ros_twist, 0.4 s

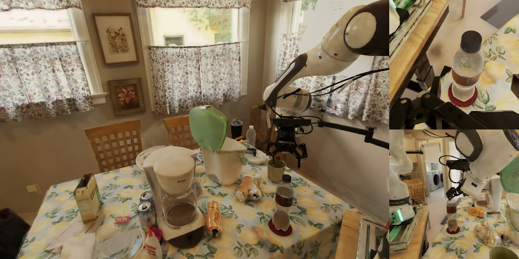R 341 -148 246, -30 72 -63, 93 38 0, 88. Camera 156 550 687, 64 -67 -37, -74 -67 -7

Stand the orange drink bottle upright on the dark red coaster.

finished: true
